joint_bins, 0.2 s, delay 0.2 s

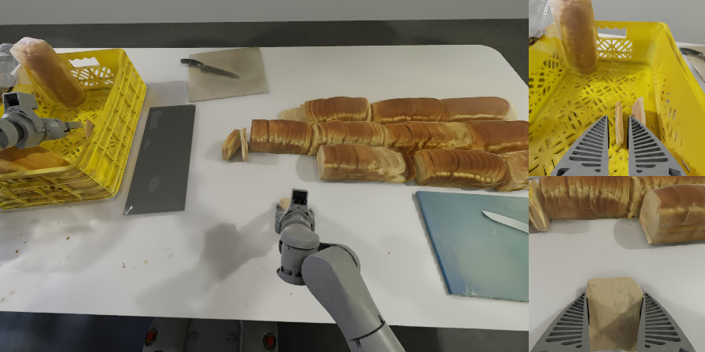R joints -56 -51 -10 -117 87 -46 -51, 517 -318 20, 58 -6 -81, -11 -99 0, 90. L joints 15 11 -12 -78 0 67 -3, 763 433 139, 71 17 -69, 24 -97 0, 32. Camera 226 -250 721, 51 4 -86, 3 -100 -3

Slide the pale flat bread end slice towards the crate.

128 128 128 128 128 127 128 179 128 128 128 128 128 128 128 72
